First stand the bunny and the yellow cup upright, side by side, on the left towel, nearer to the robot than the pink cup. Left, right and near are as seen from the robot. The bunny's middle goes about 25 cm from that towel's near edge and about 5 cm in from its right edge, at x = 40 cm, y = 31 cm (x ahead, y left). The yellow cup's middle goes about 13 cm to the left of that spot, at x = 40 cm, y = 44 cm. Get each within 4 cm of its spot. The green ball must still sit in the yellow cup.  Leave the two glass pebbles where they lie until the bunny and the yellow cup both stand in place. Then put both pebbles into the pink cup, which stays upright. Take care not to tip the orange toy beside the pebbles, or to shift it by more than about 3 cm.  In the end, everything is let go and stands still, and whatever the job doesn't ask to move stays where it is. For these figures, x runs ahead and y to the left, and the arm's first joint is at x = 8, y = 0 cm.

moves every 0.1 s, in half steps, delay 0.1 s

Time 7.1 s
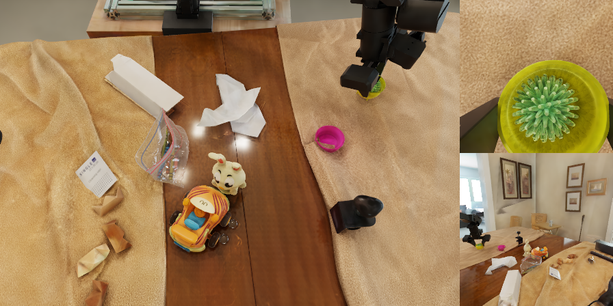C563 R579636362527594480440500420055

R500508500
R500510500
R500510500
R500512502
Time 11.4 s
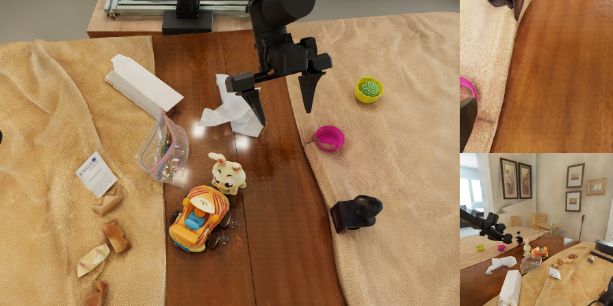C563 R521618327520563425404498473086

R372488474482538492500
R420494489490522496500
R468496498494508498500
R496500500
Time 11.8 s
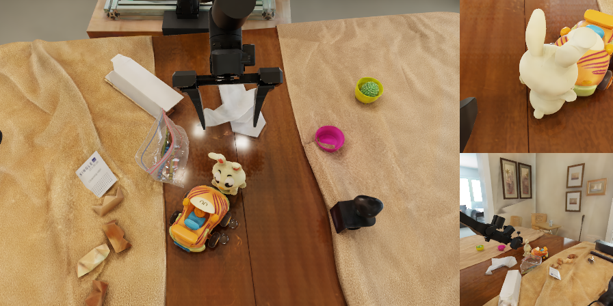C563 R499616322504553416400501496086

hold
hold
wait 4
R500504488
R503520456
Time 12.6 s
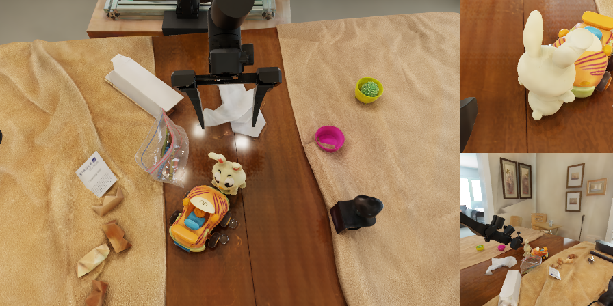C563 R499616322504553415400501496086

R505538422
R503554406
R501556414
R501542442
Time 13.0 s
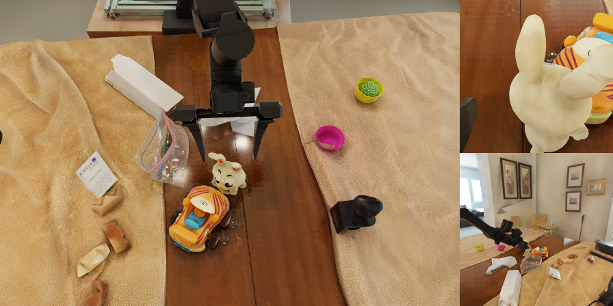C563 R499625307504553415400501496086

R500522476
R502504496
hold
hold
